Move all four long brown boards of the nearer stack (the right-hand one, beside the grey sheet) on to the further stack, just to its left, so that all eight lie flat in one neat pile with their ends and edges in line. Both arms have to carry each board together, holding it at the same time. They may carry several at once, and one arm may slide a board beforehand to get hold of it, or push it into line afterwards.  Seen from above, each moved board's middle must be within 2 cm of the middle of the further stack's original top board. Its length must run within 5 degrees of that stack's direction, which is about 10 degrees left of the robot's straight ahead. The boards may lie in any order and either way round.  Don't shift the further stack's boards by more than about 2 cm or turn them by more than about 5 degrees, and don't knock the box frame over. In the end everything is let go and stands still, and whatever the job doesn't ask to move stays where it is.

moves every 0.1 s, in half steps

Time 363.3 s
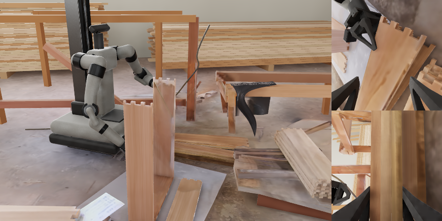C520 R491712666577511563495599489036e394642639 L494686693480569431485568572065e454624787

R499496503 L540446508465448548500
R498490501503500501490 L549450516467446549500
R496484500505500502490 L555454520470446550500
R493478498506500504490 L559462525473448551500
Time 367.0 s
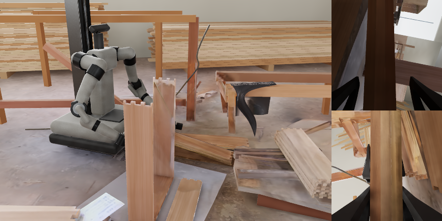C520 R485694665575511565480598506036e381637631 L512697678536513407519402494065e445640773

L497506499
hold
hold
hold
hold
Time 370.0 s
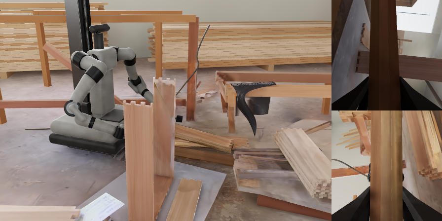C520 R484682671578507562488599504036e373636631 L511685682533508406510401495036e444636782

R502498499
hold
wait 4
R517498511500496500490 L511500513499498503490
R532498522500494500490 L526500529499494503490
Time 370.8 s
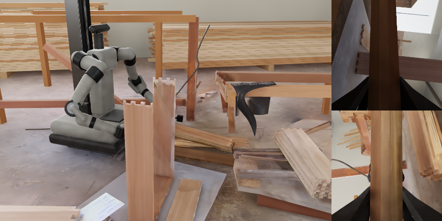C520 R485682671578506562489599505036e373636631 L512685683533508406510401495036e444636782

R550498536498490501490 L541500546501492502490
R555500543499488503490 L545504556501490502490
R539504534499490503490 L531508542501494504490
R540502532499490503490 L530508540501494504490
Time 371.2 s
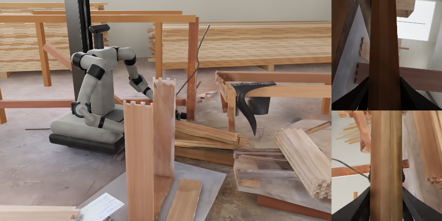C520 R495681678575505566489599504036e384639634 L521683691540507409510401497036e445634783

R547504538500488504490 L540506549503492503490
R545502539497490503490 L536506548501494504490
R547500540496490501490 L539502547501494502490
R551502543499488503490 L543504550503492501490
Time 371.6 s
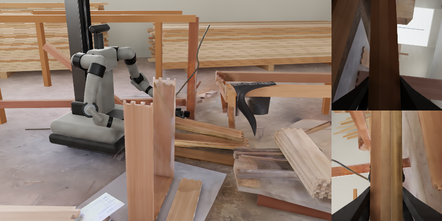C520 R505681685570506571488599503036e396640637 L530683700546507411512401498036e448632784

R544504537499490503490 L535506547503494503490
R542500537499490503490 L535502542503494503490
R544502537499490503490 L537504541501494504490e509502490
R532504528497492503490 L526506533e503506490
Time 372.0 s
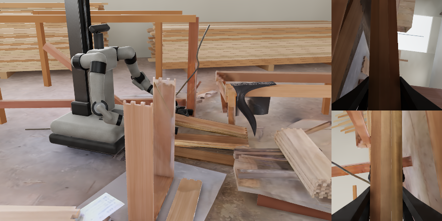C520 R512680691566506575487599503036e407639641 L537683708550508414512401498036e450631783

R520504518 L515506518
R513510512498498505490 L509512514
R512520515498498507490 L509522514503500507490
R513522512498498507490 L509524512502500506490
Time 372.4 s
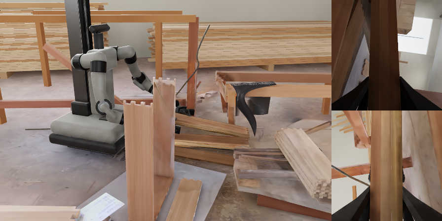C520 R517681694565507576486599503036e412638644 L540685711551509414514401498036e452631781

R509526507498498505490 L507528506502502506490
R506524504 L503528503
R503520503500498504490 L501522502
R501518504 L501518502501500504490
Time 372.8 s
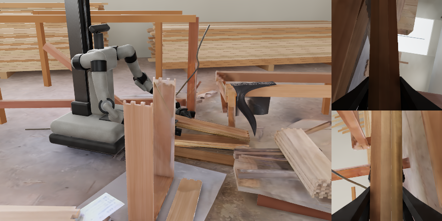C520 R518685695565508576484599503036e416637646 L542688712551510414515401498036e454631778

R501512502 L498512501
R501512502 L498512501
R501514504498498505490 L499516503501502504490
R501516504 L499518503
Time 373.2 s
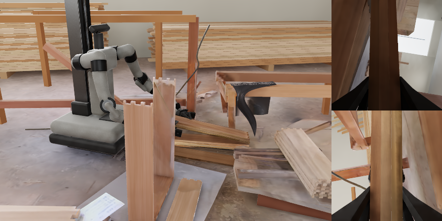C520 R518687695565509576483598503036e418636647 L542691712551511415517401498036e455631776

R500516504 L499516503
R499510503 L498510501
R499506503 L498506501
R499506503 L496506501
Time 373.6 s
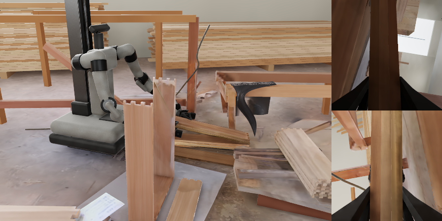C520 R519687695564509576483598503036e419636647 L542691712551510414517401498036e456631774

R497506503 L496506501
R497506503 L496506501
R497506503 L496506501
R497508503 L496506501
R498506501 L496506500
R497506499 L496506500
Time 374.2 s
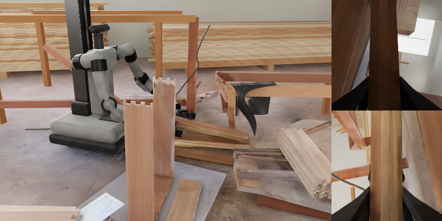C520 R519688696564509576482598503036e419636647 L543691713551511414517401497036e457630774

R497506499 L496504500
R497506499 L496504501
R496506500 L498504501
R497506499 L497504499
R496506500 L498504501
R497504499 L498504501
R497504499 L498504501
R497504499
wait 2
R499506503490498502535 L497506497510502498534
R498510505481496501535 L496508495519502495534
R499512509470496499532 L498510494528504489531
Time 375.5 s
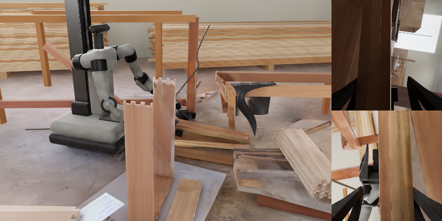C520 R519689696563518576481598493064e419636647 L541692709548517414515402489063e456630775

R496516512465494498512 L501514504532502488511
R494520513463494499500 L503520507535500486500
R494524511463494499500 L503518507533500485500
R495528508465496498500 L503522507527500487500
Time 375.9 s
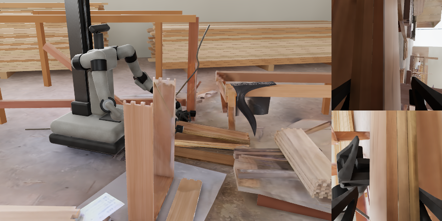C520 R519693698560536572483593468071e417636646 L540695708547531417506405468069e455630778

R495532508470498499500 L504522509521498488500
R496538506471498498500 L504526509517498489500
R494542507471498498500 L505528509515496488500
R494542507473498497500 L504532511515496488500
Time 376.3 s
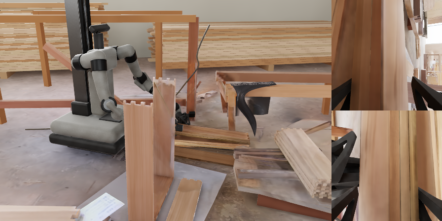C520 R518700699560549564485585449071e418636647 L539701708548538421498410456070e454630778

R496542506475498497500 L505528507514496491500
R495530504481500496500 L505518509514496492500
R494518500484500498500 L507510508515496494500
R495508493488500496500 L508500505515496494500
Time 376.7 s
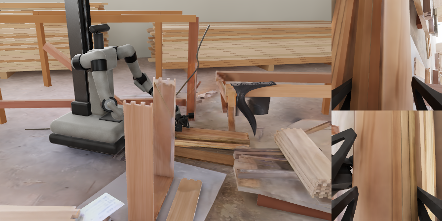C520 R518705700560555558487578439071e418636649 L539705708549543424496414449070e454631777

R494506490492500497500 L509496507515498494500
R492506484493500498500 L509498512514498492500
R491506482493500498500 L510498515515498490500
R491504482 L512498521517496489500
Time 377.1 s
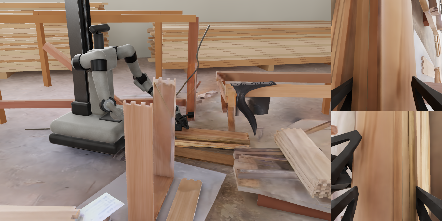C520 R517704697561556556489576436071e417636647 L538706707550549428492420440070e454631778

R491504482 L515498528517496487500
R493500481 L515496535511496489500
R491498482496500501500 L515498539507494491500
R492494484 L515490544504494494500
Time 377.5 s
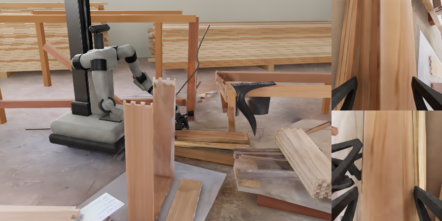C520 R518702695562555555491576435071e416636645 L539705710552551431488425435070e453630780

R487502483 L514482542503496497500
R483510485498500505500 L513486544
R482514487498500505500 L509494535
R483502483498500505500 L506484532
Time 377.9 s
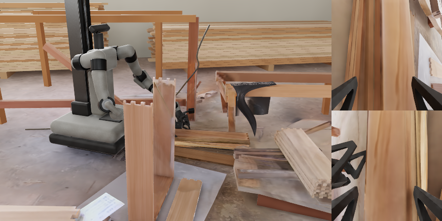C520 R518700694563555555491576435071e416635644 L540702715553551432487426434070e453628783

R483490479498500505500e492486473 L507470534
R484498480e493486477 L508480533
R485510484 L509496529504494499500
R488516490 L503506518
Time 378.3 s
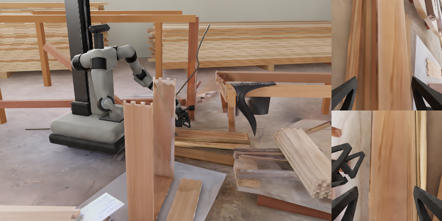C520 R518696692562555556492575435071e415633641 L541698717553550432487425435070e453626786

R487518494 L502506516
R487520494 L504506516
R485520495 L504504516
R489516494 L503502514
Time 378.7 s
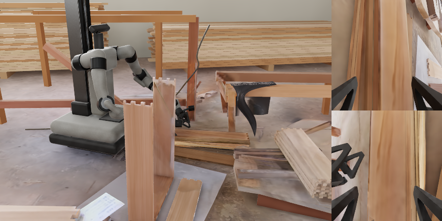C520 R517696692562556555491575434071e415633641 L541699718553551432488426434070e453626786

R492512495 L504502509
R495506498 L503500503
L503498503
hold
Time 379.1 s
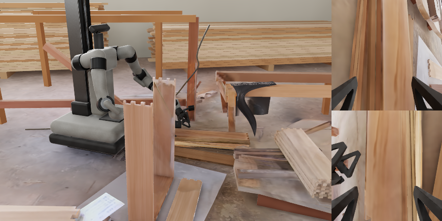C520 R517697691562557555490575434071e415633640 L541699718554551433488426434070e453625786

hold
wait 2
R493506492506504504460 L502486506500500500460
R485512484511508506460 L504472511500500500460
R475518473515512511460 L502466506506510489460
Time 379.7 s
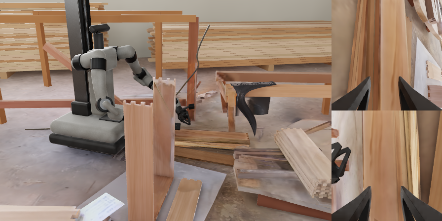C520 R514700689562556555485577438029e413634640 L542695720555551433487426434027e452624788

R472518466520514514463 L495470498513520478464
R469518465523514515480 L486460486518532463480
R463522465523514515500 L476454477523540455500
R460524468523514515500 L463446471526550445500
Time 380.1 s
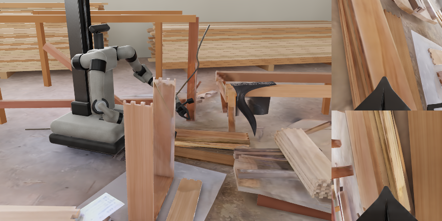C520 R508704682562555556470583453000e407635638 L540686717553545428454445431000e452619793

R463522469522512513500 L454444469526556441500
R466518472516508509500e482492481 L441448465526560439500
R468516474511506506500e486490480 L434454463526562441500
R468520474504502505500 L421466462525564443500
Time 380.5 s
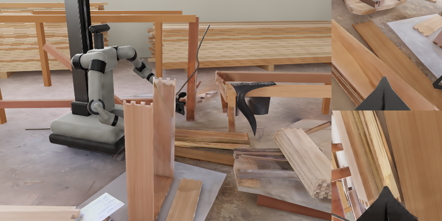C520 R500709677561553558461585463000e403635635 L529676710539539417413487453000e452611799

R477514474 L417470463525564443500
R476512477499502503500 L412482465526564445500
R472514477 L408492467526566445500
R471514481497500503500 L408504471529566446500
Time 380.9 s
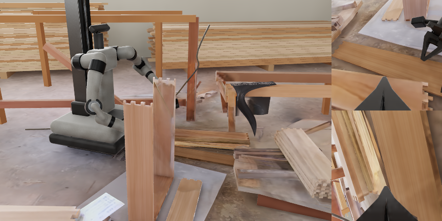C520 R495712673561555557459583463000e399634632 L511673704517544412405530497000e451607801

R473514480497500503500 L411510474529564446500
R476510481495500504500 L415520479530564445500
R474510482495502504500 L421528483532564445500
R475510484495502504500 L429538489535562446500
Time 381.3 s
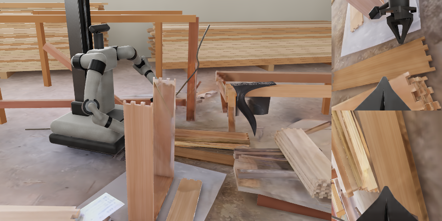C520 R490714669560559555457581461000e396633630 L495678701499561420433559545000e451606801

R474514488495500504500 L438540489536560443500
R477514490495500504500e495488487 L453542488538556443500
R479510491495500504500e498486488 L463542486538554443500
R485508489 L490540485539550440500
